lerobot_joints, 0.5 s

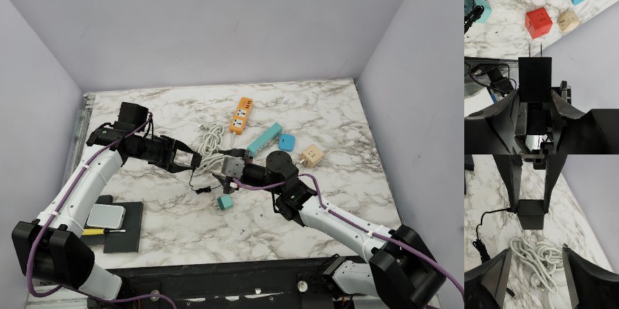R joints 36 82 43 31 -29 -35, 316 6 215, 41 90 -11, 81 -31 50, 62. L joints -15 99 86 -54 40 -82, 333 81 213, 13 -68 -72, 82 -33 46, 35. Camera -3 -21 889, 45 -1 -89, -6 -100 -1
{"right_j1.pos": 36.1, "right_j2.pos": 81.7, "right_j3.pos": 43.2, "right_j4.pos": 31.1, "right_j5.pos": -29.4, "right_j6.pos": -34.8, "right_grip.pos": 70, "left_j1.pos": -14.5, "left_j2.pos": 99.0, "left_j3.pos": 86.4, "left_j4.pos": -54.5, "left_j5.pos": 39.7, "left_j6.pos": -82.3, "left_grip.pos": 39}

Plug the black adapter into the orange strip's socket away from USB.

{"right_j1.pos": 36.3, "right_j2.pos": 82.1, "right_j3.pos": 43.7, "right_j4.pos": 30.8, "right_j5.pos": -29.2, "right_j6.pos": -34.9, "right_grip.pos": 68, "left_j1.pos": -14.5, "left_j2.pos": 97.8, "left_j3.pos": 86.7, "left_j4.pos": -53.7, "left_j5.pos": 41.8, "left_j6.pos": -83.4, "left_grip.pos": 0}
